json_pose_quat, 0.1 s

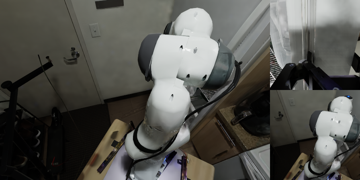R 551 40 300, 6 3 -100, -37 93 1, 68. Camera -197 1 950, 54 26 -80, 44 -90 0
{"arm": {"position": [0.551, 0.040, 0.300], "rotation": [0.032, -0.187, 0.982, 0.009], "gripper": 0.068}}

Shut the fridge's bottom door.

{"arm": {"position": [0.581, -0.009, 0.292], "rotation": [0.024, -0.222, 0.974, -0.021], "gripper": 0.087}}
